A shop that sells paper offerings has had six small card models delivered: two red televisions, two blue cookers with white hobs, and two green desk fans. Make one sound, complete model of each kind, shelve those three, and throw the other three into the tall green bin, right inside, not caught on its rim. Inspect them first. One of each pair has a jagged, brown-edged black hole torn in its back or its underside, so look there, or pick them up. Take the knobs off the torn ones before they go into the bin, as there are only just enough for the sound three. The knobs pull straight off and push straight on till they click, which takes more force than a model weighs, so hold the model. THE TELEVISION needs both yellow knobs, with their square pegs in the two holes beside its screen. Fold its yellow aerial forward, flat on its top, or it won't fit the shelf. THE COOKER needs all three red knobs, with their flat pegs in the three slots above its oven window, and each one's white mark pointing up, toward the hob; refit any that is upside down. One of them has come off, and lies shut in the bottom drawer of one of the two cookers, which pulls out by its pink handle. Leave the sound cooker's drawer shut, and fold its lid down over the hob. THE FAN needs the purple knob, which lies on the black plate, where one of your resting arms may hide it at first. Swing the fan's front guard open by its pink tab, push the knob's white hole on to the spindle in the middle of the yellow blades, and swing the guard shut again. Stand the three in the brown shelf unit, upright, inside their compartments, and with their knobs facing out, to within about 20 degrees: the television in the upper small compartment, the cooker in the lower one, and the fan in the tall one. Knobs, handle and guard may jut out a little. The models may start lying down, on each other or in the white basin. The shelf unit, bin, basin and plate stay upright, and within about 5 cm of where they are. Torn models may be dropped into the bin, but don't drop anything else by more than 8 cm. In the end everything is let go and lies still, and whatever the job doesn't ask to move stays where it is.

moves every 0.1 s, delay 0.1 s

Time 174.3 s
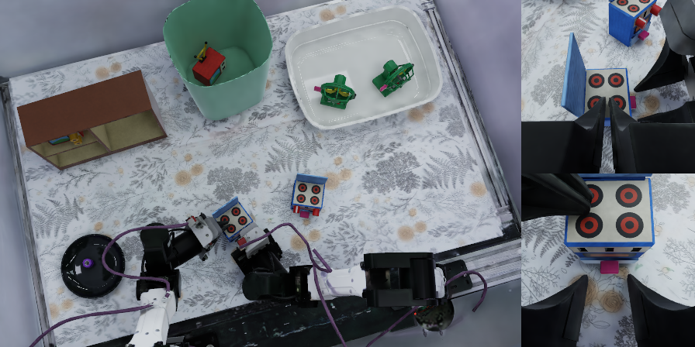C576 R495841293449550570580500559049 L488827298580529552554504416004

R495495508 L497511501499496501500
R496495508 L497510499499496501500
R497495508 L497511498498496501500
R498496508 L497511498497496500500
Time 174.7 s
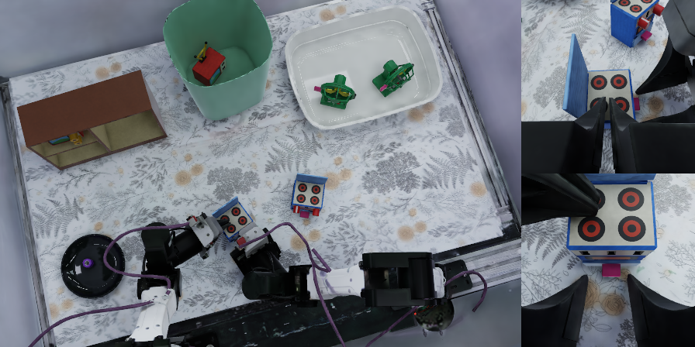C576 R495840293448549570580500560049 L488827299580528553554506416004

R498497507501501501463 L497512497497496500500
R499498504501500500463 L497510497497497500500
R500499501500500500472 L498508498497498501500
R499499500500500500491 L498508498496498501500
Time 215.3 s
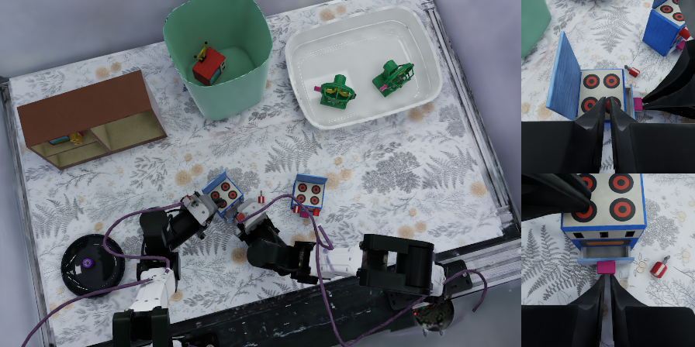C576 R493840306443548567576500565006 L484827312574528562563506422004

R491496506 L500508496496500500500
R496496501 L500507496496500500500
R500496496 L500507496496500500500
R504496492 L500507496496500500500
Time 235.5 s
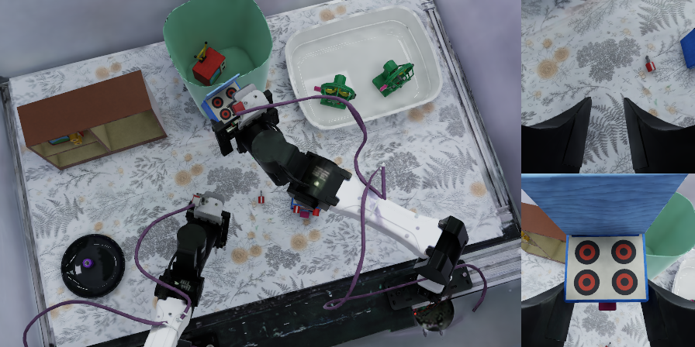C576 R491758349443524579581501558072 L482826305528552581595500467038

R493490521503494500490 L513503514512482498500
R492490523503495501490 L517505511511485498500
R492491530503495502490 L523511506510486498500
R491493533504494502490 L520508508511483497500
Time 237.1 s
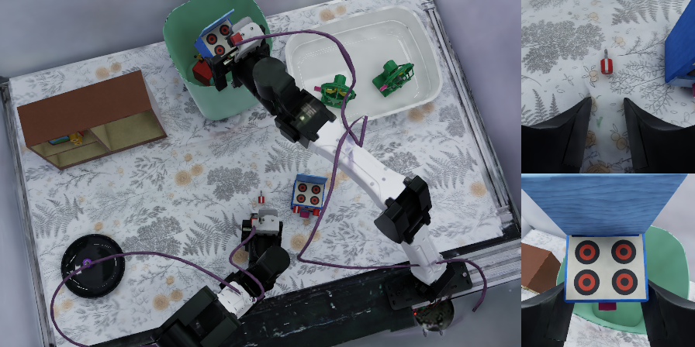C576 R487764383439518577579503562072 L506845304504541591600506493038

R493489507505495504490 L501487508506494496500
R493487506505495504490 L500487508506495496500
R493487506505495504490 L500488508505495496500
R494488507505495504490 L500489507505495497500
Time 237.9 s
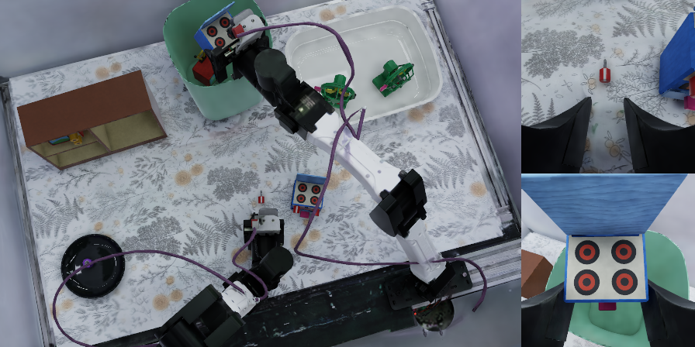C576 R487766388438516576578504563072 L507842306500536593600503499038

R494485498505496503521
R494486497505496503521
R495487498504496502520
R496493498502497501500
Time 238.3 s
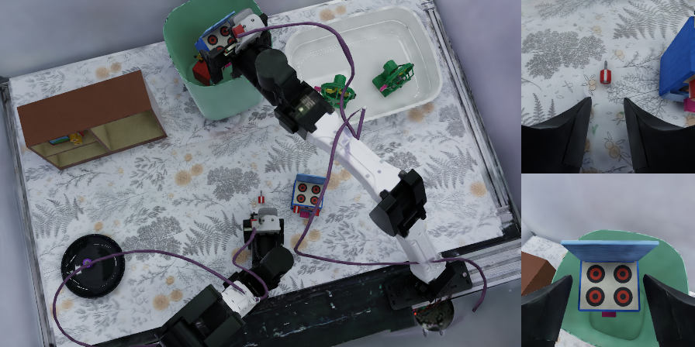C576 R486763388436512576577504564090 L507842306500536593600502500038

R498498498
R500504499
R501508500
R501509500
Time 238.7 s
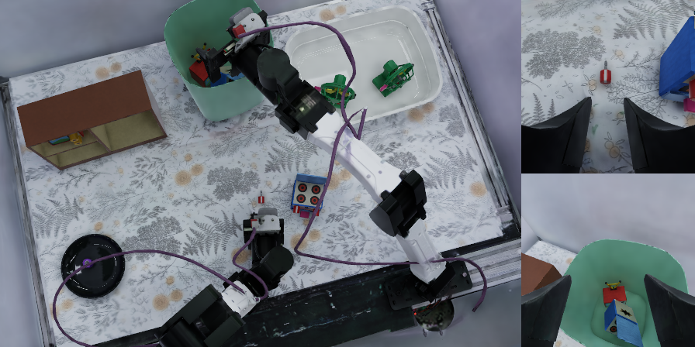C576 R485759387434509574575503566091 L507842306500536593600502500038

R501509500
R501509500
R501509500
R501508500
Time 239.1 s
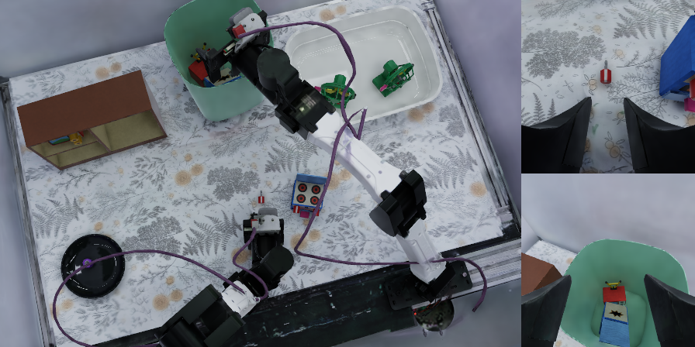C576 R485759387434509574575503566091 L507842306499536593600503500038

R501508500
R501508500
R501507500
R501505500
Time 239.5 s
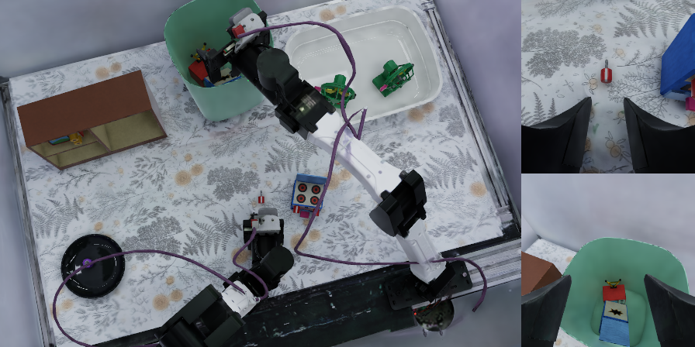C576 R485761387434511574575503566091 L506842306499536593600503500038

R500504500
hold
hold
hold
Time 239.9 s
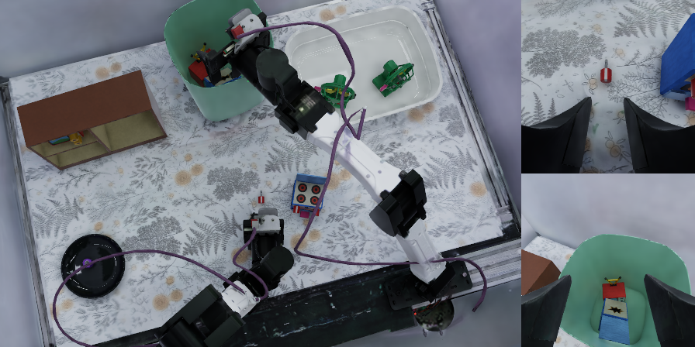C576 R485762387434512574575503566091 L507843306500536593600503499038

L499500504
L498501507
L498501510
L495503512501500500500
L494505516
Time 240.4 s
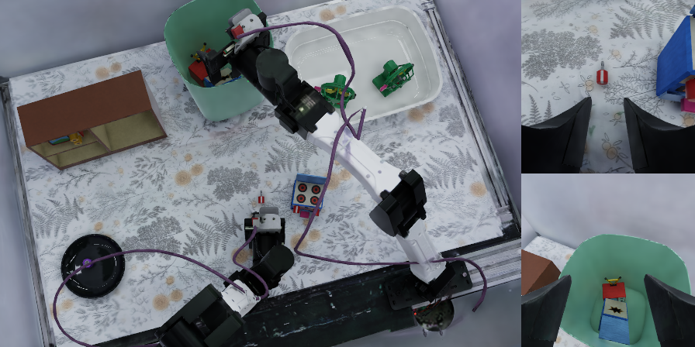C576 R485762387434512574575503566091 L508842307501537593600502498038

L495505517
L497502517
L499500515
L498499514
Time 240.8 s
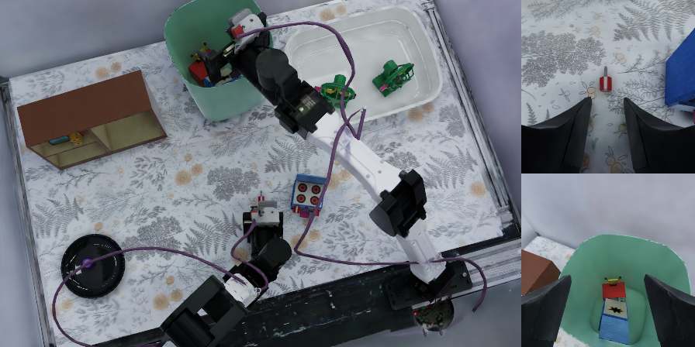C576 R485762387434512574575503566091 L507845310500538593600503498038

L498500514
L497500512
L497500511
L497499510
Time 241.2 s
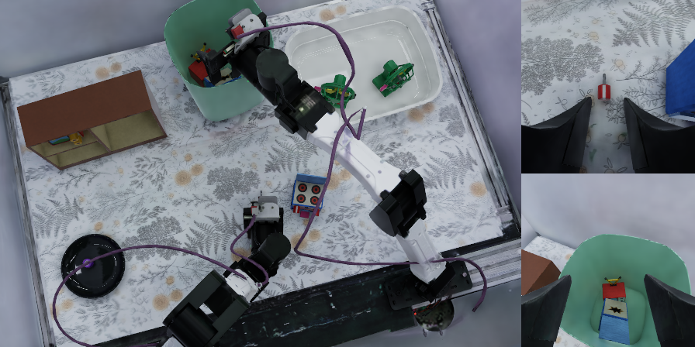C576 R485762387434512574575503566091 L507846313501537593600503498038

L496499509
L496498508
L496498506
L497498506
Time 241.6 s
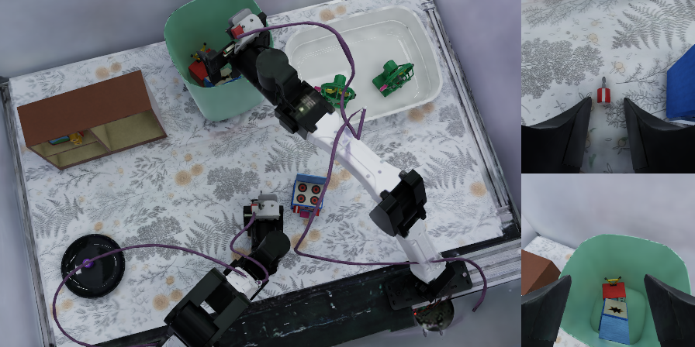C576 R485762387434512574575503566091 L507846314501537593600503498038

L496498506
L496498506
L496499504502499500463
L498499503502499500463
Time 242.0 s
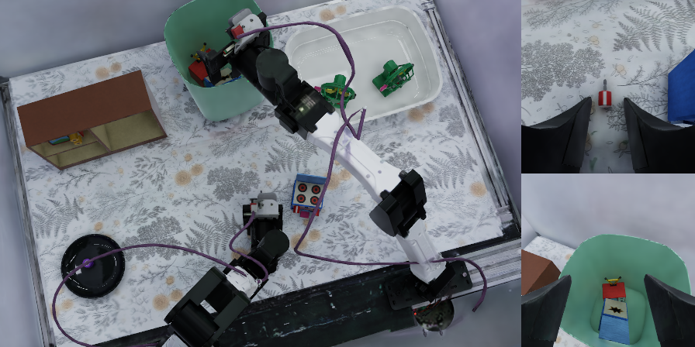C576 R485762387434512574575503566091 L506846315501536593600502498026

L500499501501500500476
L500499500501499500488
L499499499500499500488
L499500499500499500488
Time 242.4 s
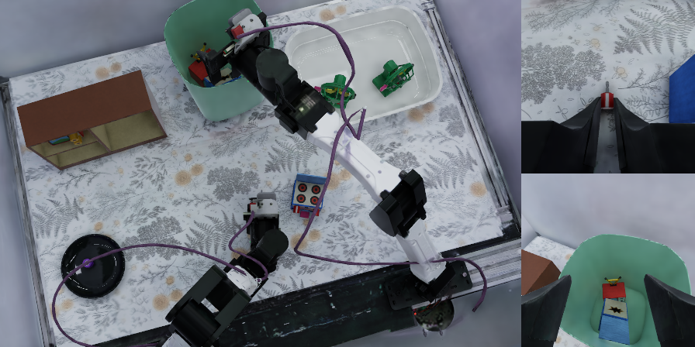C576 R485762387434512574575503566091 L506845316501535594600502498014

L499500499
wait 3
R508500488495503498500 L499494499
R517502475489507497500 L500489499
R518502473489507496500 L500488499
R524491464487508497500 L501473500
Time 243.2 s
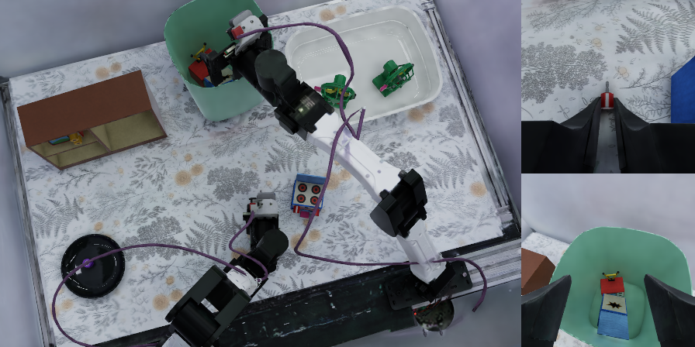C576 R487767387437518576578504563091 L506845315500536593600503499014

R525477457488508498500 L501460500
R523477461490507499500 L501461500
R524483463489507498500 L487467504498500501490
R524493467489507498500 L472480506493500504490
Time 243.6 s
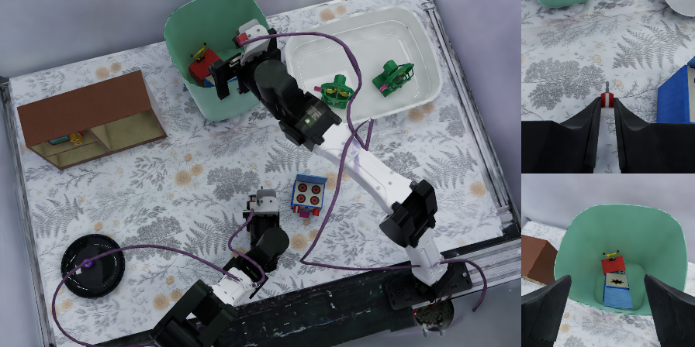C576 R492766379443527578582508557091 L507834316501533594600501499014

R524502467487507496500 L458489508489500507490
R520503472489505496500 L468492505491501506490
R519499470490505497500 L474489504491504505490
R521498469490506497500 L476489503490505505490
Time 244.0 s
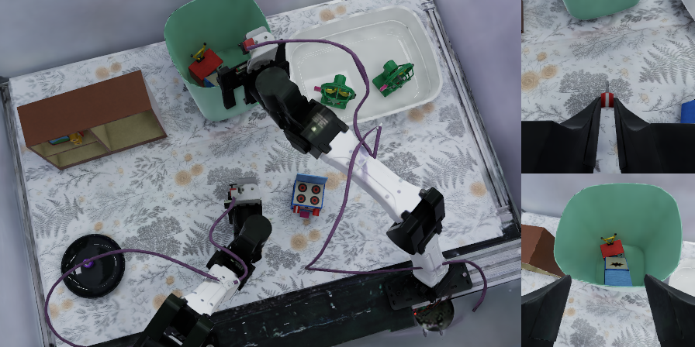C576 R496768373448536578585510552091 L495829320494538592600504505014

R523499465489507497500 L466487506489504505490
R520494470491506498500 L473487505492504504490
R522498468490506498500 L475486504492505504490
R525503466489507497500 L476488502490506504490
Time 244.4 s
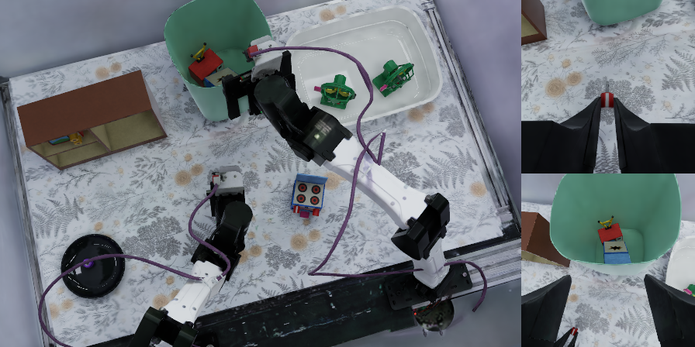C576 R499771367453544577588513546091 L485825323492543590600508506014

R528508462487508496500 L467486504489505504490
R523503467489507497500 L474485503492504503490
R525505465488508497500 L489491499494506502490
R529509462487509496500 L503499494495507501490
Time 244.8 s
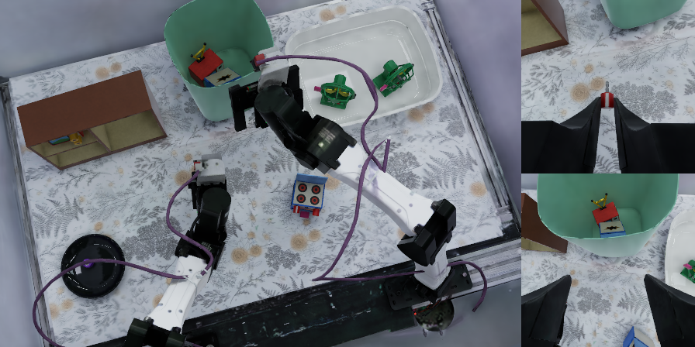C576 R504775360459553574591514540091 L474821326489549587599512506014

R531513461486509495500 L506501494496506500490
R533514456485510495500 L505498496498505500490
R534514456484511495500 L504496498499504500490
R533515457485511495500 L504495499500503499490
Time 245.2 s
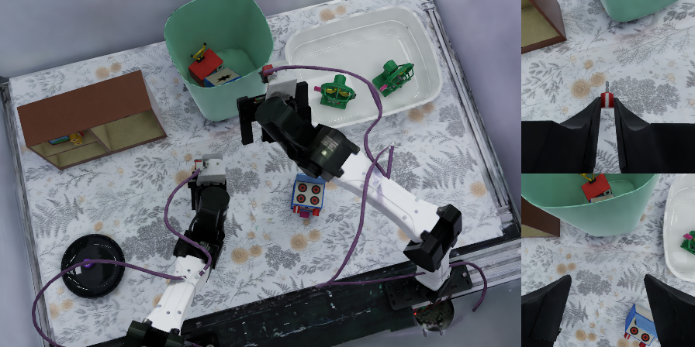C576 R509781352466564569594516531091 L475822324492552585599513502014

R534517457484511494500 L502495500
R536519456484512493500 L501495501
R535517458485511493500 L500497501
R536518457484511493500
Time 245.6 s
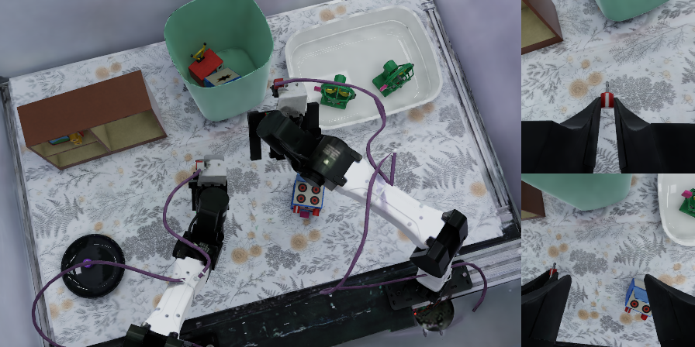C576 R516788342475575562597516520091 L476821324494552585599512499014

R536518456484512493500
R534516459485511493500
R533518457483511493500
R533521456482511493500
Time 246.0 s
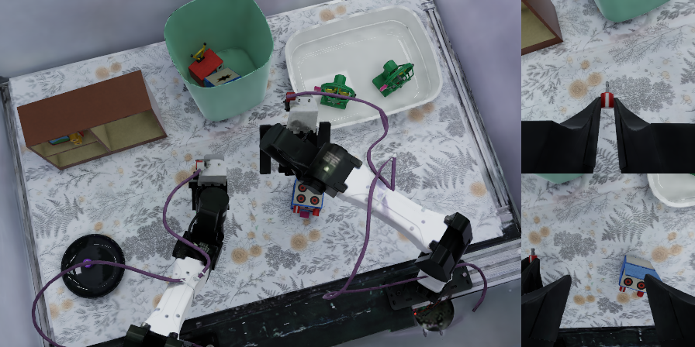C576 R524797332486584552599512507091 L476821324494552585599512499014

R531518460483509494500
R531521462482510493500
R528519465483509494500
R525515470485508495500
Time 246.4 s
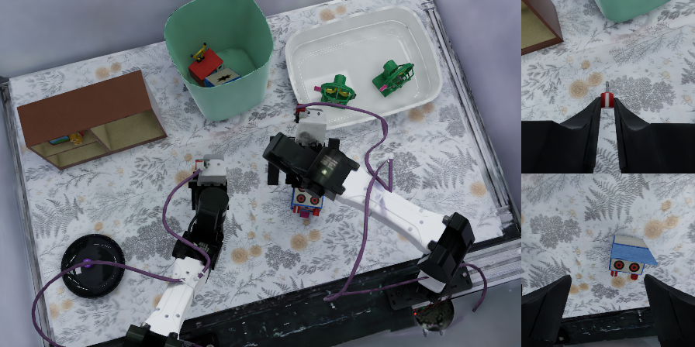C576 R529804325493591542600509498091 L476821324494552585599512499014

R522516477486507495500
R519513483488507495500
R518513488489506495500
R519515491490506494500
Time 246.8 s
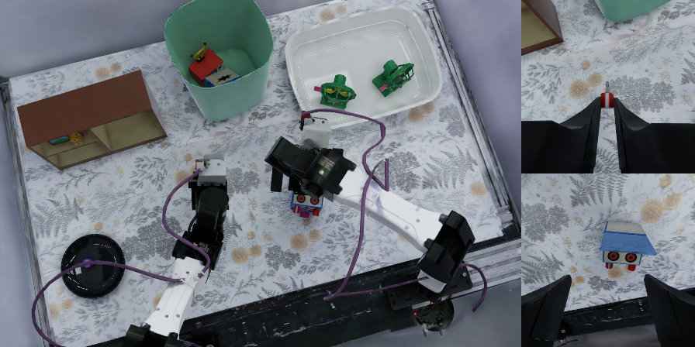C576 R531809321496594533599507492091 L476821324494552585599512499014

R518514490491505494500
R516514491492503494500
R514514492493502494500
R512514494494502495500
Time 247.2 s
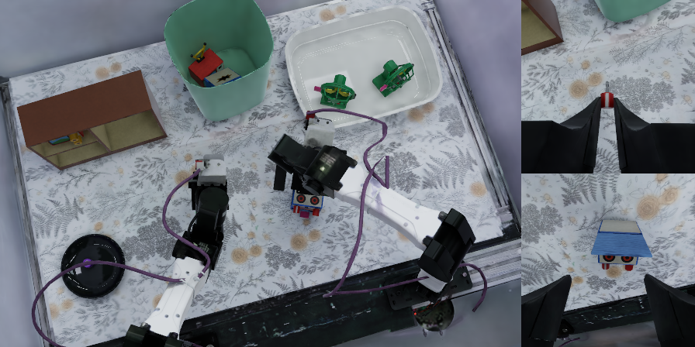C576 R533812320497596529599506489091 L476821324494552585599512499014

R511515496495502495500
R510515496496501495500
R509512496496501496500
R509509496496501496500
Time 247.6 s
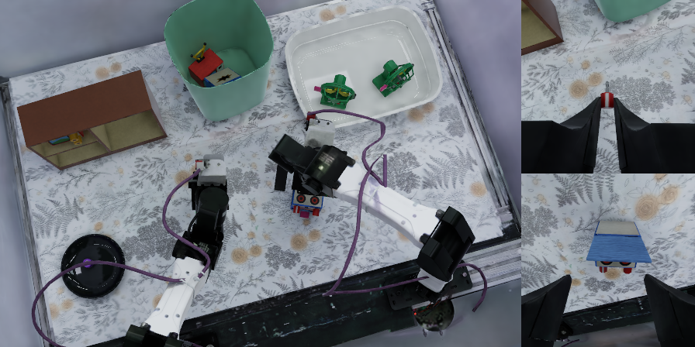C576 R534815321498596528599505488091 L476821324494552585599512499014

R510506496496501496500
R510505495496501496500
R511506494496501495500
R510506493496501495500
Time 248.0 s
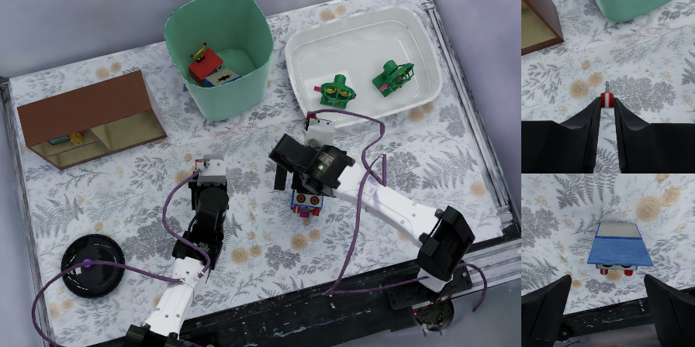C576 R533816321498596528599506488091 L476821324494552585599512500014

R510505494496501495500
R509504494496501496500
R508502495497501497500
R505500496
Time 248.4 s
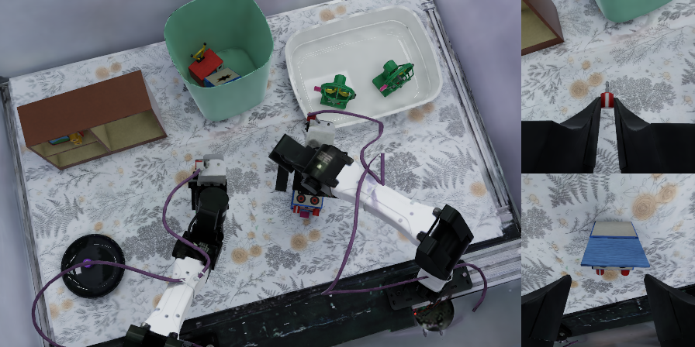C576 R535817320501597526599503487091 L476821324494552585599512500014

R503500497
R501499499
hold
R499498500
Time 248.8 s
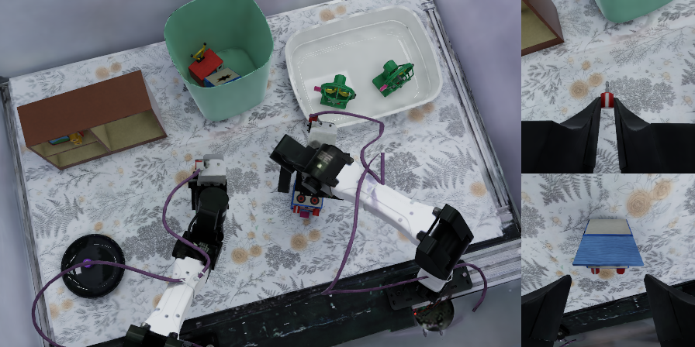C576 R536818319503597524599500487091 L476821324494552585599512500014

R499498501
R499498501
R498498501
R499498501
R499498501
R499498501
R499498501
R499498501
R499498501
R499498501
R499498501
R499498500
R499509503
R500520506
R501531509
R501536511501501501500
R498535513
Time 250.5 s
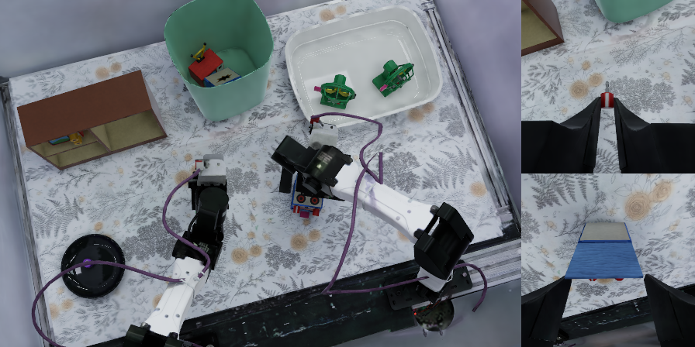C576 R538824320504597524599500485091 L476821324494552585599512500014

R496534513
R495531512
R496530510
R497525507
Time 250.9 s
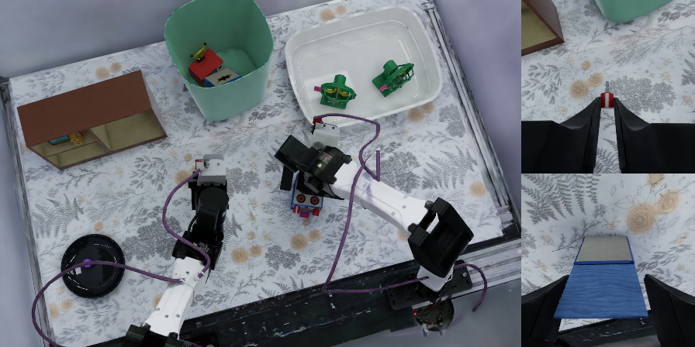C576 R538831323502597525599502483091 L476821324494552585599512500014

R498520506
R499516504
R500514503
R501513501499498498500
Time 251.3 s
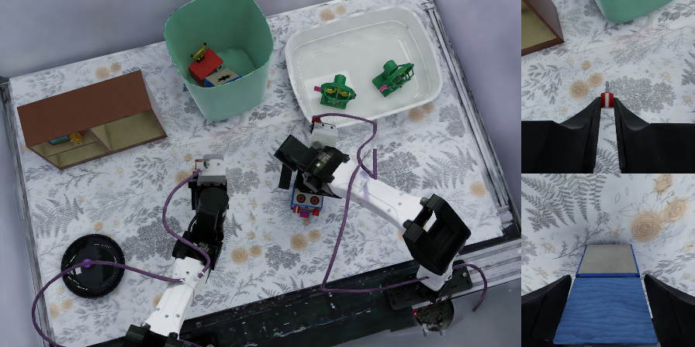C576 R537833324501597526599504483091 L476821324494552585599512500014

R501513500498498498500
R501512500498498498500
R502512500498498497500
R502511500498498498460
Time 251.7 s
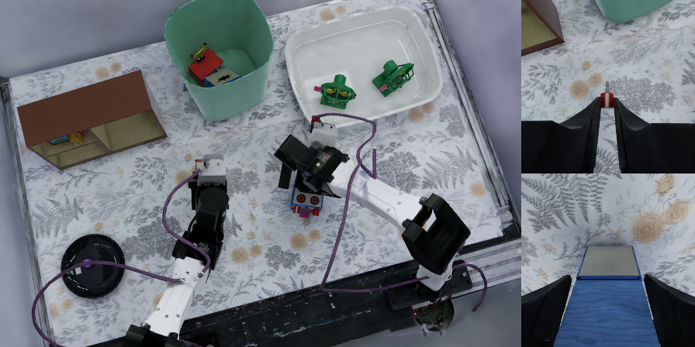C576 R537834324501597526599503484091 L476821324494552585599512500014

R502507499499499498460
R500505499499499499460
R499505499499500500460
R499505499499500500460
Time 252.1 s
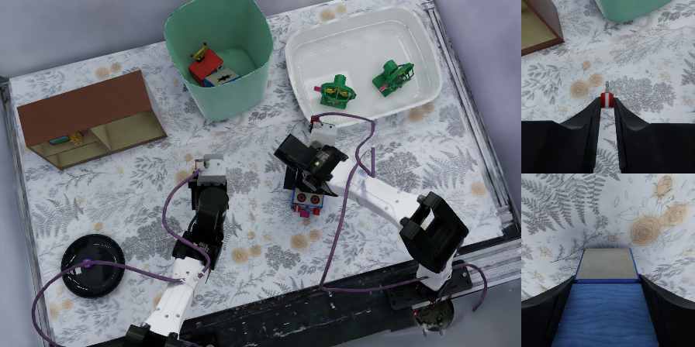C576 R538835325502597525599502485072 L476821324494552585599512500014

R499505499499500500460
R499494498
R499483498
R499472498
R499461499
R498464500
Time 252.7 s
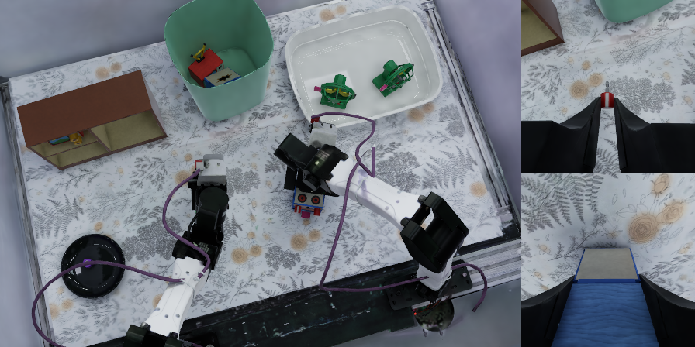C576 R538833324503597524599501485072 L476821324494552585599512500014

R499473499
R502482497
R502485497
R500485499
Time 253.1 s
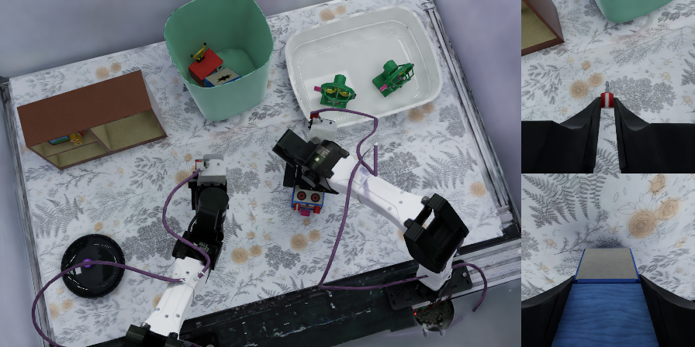C576 R538829324503597524599500485072 L476821324494552585599512500014

R499485500
R498485501
R498487501
R498490501
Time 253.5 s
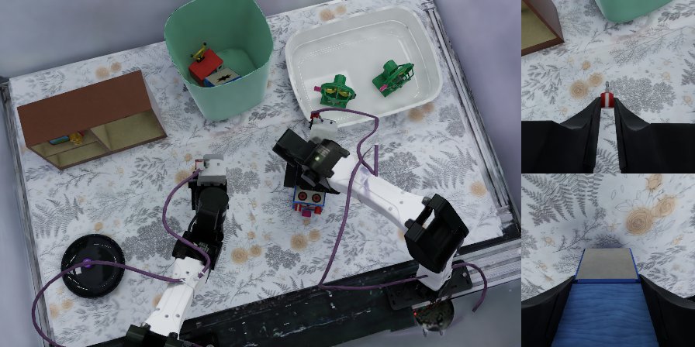C576 R538827324504597523599500485072 L476821324494552585599512500014

R499492500
R499496500
hold
hold
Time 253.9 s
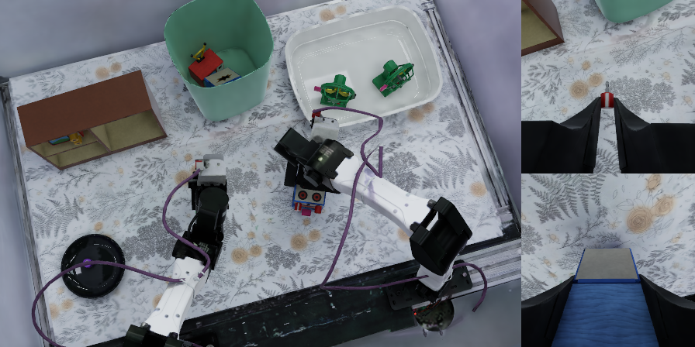C576 R538825324502597524599502485072 L476821324494552585599512500014

R499502500
R499502500
R499502500
R499502500
R499502500
R499502501
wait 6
R489495509501499502490
R479488517501497504490
R474485521501497504490
R476487520500496503490 L512497492501501501490
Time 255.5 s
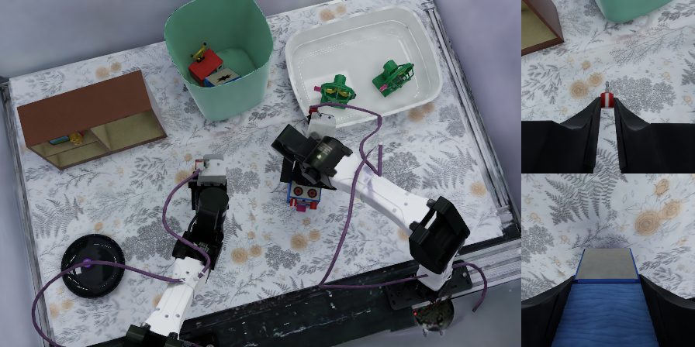C576 R533821328498596527599507486072 L476821324494552585599512500014

R483491517498496501490 L524494483502502501490
R485491516497495501490 L535491475504503502490
R490494512497496500490 L532488478504503500490
R489494512498496501490 L528485478505501500490
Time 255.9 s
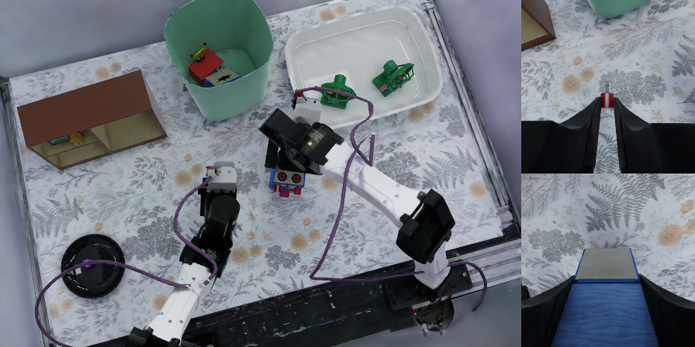C576 R524816335491595529598513489072 L482821319497551586599514496014

R487493512498496501490 L526487478504500500490
R483491516498495502490 L531489472504500501490
R487494514498496501490 L526492476
R496501507497497499490 L525492478503499502490
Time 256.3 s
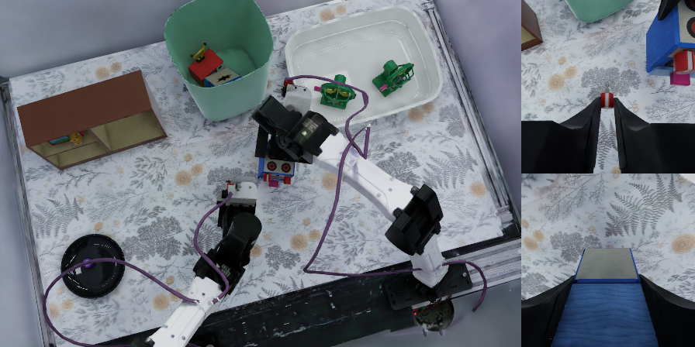C576 R517811341484594531598519492072 L495816312502545589599514491014

R504506499497498497490 L524491480503499502490
R506507497497498497490 L531489477504500502490
R505506498498498497490 L527489482503500501490
R505506499498499497490 L526485494504499501490
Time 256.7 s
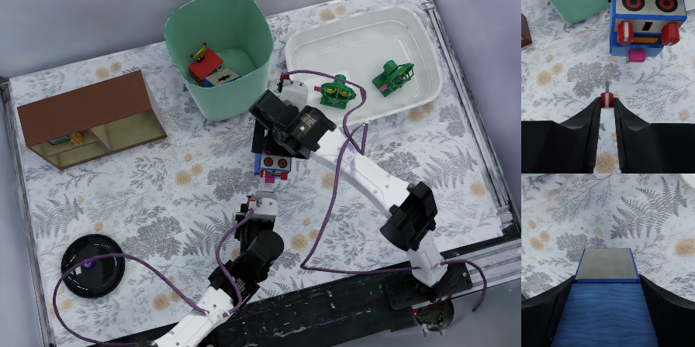C576 R517811341484594530598519493072 L504815305504543590598516488014

R505506499498499497490 L525482505505498501490
R504506499498499498490 L529481510505499501490
R503505500 L530484509504500501490
R502504500 L524486507504500500490
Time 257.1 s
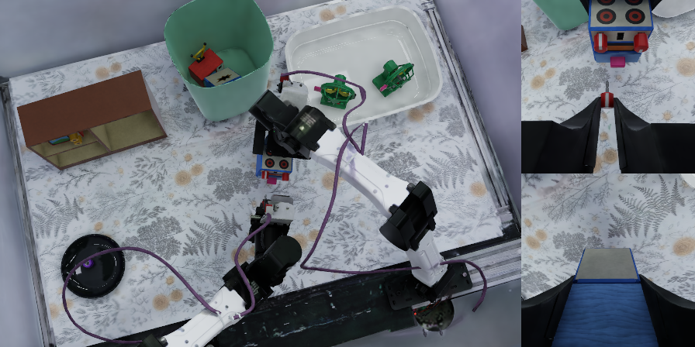C576 R517811341485595529598517494072 L509813306503540592598517489014

R501503500 L516487510503499500490
R500503499 L511489512503499499490
R500503499 L508490512
R500502499 L506490513
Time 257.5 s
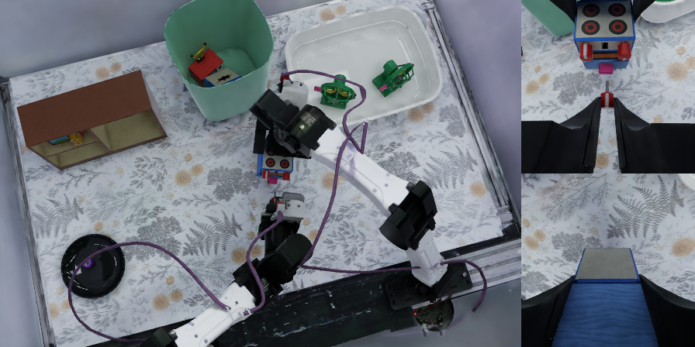C576 R518812341485595528598517494072 L513812308504539592598518489014

L505490514
L505489516
L507490513
L507491512
